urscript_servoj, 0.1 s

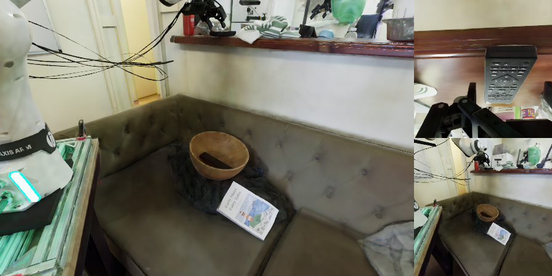R joints 46 44 -8 -62 -9 145 20, 698 584 382, 58 29 -76, -47 88 -2, 80. Camera 254 -492 391, 29 82 -49, 94 -34 -1
servoj([0.8055, 0.7682, -0.1364, -1.0755, -0.1552, 2.5363, 0.3499])
rq_move(22)

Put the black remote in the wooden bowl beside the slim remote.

servoj([0.8037, 0.8415, -0.1485, -0.9924, -0.1497, 2.5600, 0.3870])
rq_move(23)
